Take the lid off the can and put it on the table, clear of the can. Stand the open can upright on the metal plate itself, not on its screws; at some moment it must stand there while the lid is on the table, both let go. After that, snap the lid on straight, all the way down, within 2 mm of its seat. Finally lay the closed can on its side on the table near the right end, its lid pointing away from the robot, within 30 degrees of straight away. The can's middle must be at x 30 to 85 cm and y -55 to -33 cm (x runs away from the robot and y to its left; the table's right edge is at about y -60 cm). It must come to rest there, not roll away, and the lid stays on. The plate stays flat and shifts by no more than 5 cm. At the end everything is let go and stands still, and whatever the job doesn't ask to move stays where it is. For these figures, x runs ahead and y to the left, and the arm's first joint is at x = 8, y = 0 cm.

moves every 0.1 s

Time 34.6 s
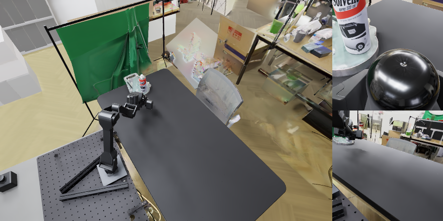C552 R461750481527541587595501470047

R474464532500493500490
R474464531500493500490
R473463531501492500490
R484478519501495500490
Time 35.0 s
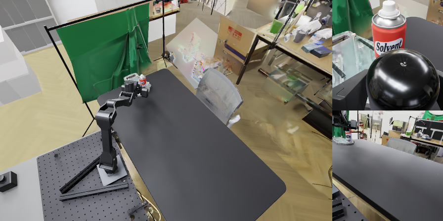C552 R452736493519540590598501479047

R495493506
R501502500
hold
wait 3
R503486517504500499490
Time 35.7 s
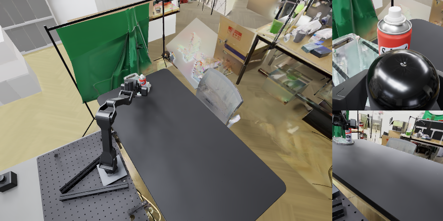C552 R452735495518540590598501480047

R507472535508500498490
R508465543511500497490
R508467542510500497490
R505482531505500499490
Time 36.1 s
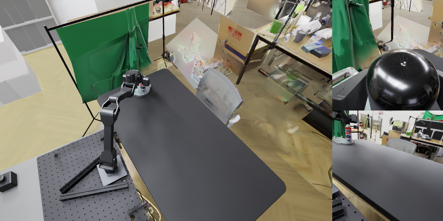C552 R455724511519528594598500480047

R504494520
R503503514
R502502509
R502503508
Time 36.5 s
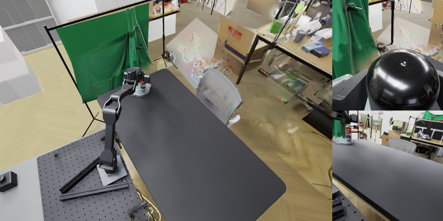C552 R456724517519528594598500480047

R502508509
R502508508
R501509506
R501510505
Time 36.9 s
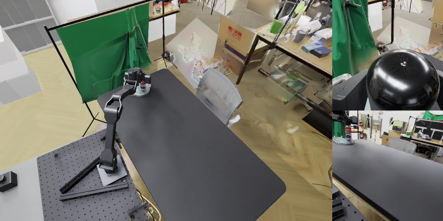C552 R457728519519528594598500480047

R501508503
R500508501
R500508500
R500506499
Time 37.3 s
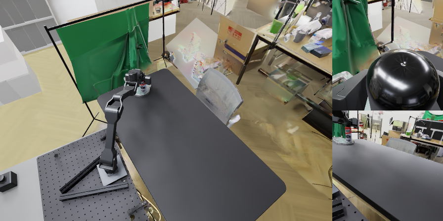C552 R457731520519527594598500480047

R501504503
R502502506
R501504505492500501490
R500507503484500503490
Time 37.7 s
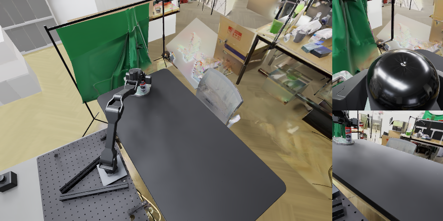C552 R457732522519533592598500480047

R499508500488500502490
R500511499494501501490
R500511499
R500510499
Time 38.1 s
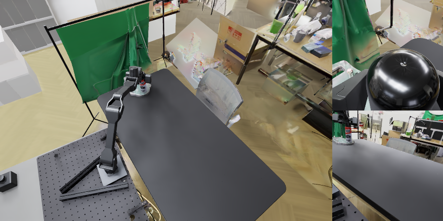C552 R457732522519539590598500479047

R499512498497500501490
R499513498497500501490
R499514498497499501490
R499515498497499501490
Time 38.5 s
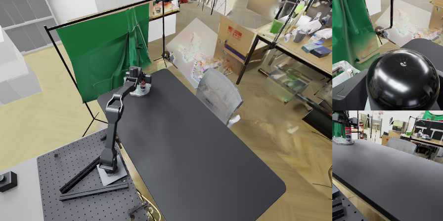C552 R457733521519539590598500479047

R499516498496500501490
R500516498496500501490
R500516498496500501490
R500516498496500501490
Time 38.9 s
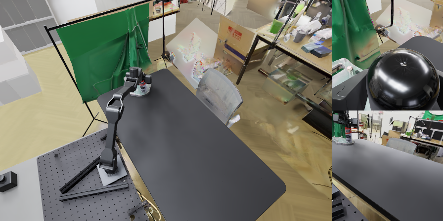C552 R457734521519540590598500480047

R499514498496500500490
R499515498496500500490
R499518498496500501490
R499518498496500501490
R499518498496500501490
R499517498496500501490
R499517498496500501490
R499516498496500501490
